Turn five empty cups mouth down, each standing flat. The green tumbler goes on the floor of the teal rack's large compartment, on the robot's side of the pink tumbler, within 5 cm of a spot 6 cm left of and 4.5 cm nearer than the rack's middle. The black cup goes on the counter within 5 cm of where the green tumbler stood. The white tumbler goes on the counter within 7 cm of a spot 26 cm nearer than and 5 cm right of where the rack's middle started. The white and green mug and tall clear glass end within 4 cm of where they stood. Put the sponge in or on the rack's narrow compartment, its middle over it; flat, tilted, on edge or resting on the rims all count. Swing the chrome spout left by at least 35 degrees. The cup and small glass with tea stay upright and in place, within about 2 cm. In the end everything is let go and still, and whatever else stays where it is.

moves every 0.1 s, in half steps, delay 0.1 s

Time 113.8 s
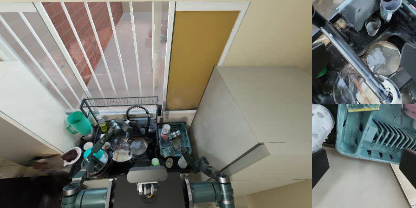C550 R551791373531592523461490591080e582777317 L434769412523586545579510440079e373758327

L490492503
hold
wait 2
L481520515498488498500e498506494
L431570552498462494500e491522477
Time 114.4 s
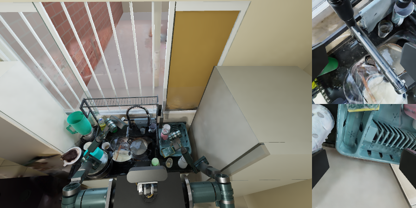C550 R551791373531592523461490591080e582777317 L427766414520585548583511445079e369756326

L371626578498436492500e485540457
L332660570498426496500e483544449
L335654540498436500500e485540451
L389606513498462502500e490526465
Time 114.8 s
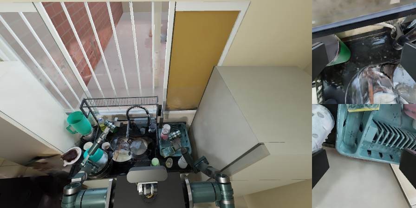C550 R551791373531592523461490591080e582777317 L399792429500585553599507489079e367763319

L456544499498486502500e497510486
L492508500
hold
hold
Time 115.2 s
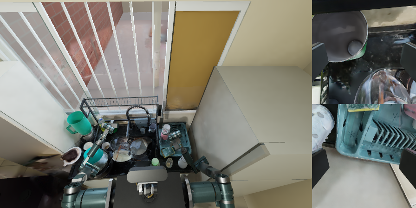C550 R551791373531592523461490591080e582777317 L389802430492585552600508501079e366766315

hold
L499506510500500498460
L501512520500500500460
L501512522500500500478
L501512524500502500491
